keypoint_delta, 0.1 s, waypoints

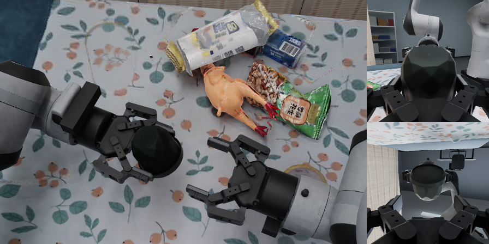R 30 707 291, -92 3 40, -40 0 -92, 85. L -41 733 322, 92 0 -40, -40 0 -92, 82. Camera 886, 0 88 47, 100 0 0

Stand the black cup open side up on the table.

R486501507499497498501499506 L499500499517501537485501463
